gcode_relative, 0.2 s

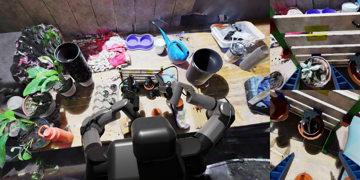R 423 -148 161, 47 18 -87, 36 -93 0, 92. L 492 29 171, 86 -10 -50, -11 -99 0, 54. Camera 19 30 1137, 39 -2 -92, -9 -100 -2

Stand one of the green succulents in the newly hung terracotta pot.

T1 G91 G1 X0.0 Y0.0 Z0.0 A0.0 B0.0 C0.0 S92.1
T2 G91 G1 X9.0 Y-1.6 Z-11.3 A0.0 B0.0 C0.0 S13.0
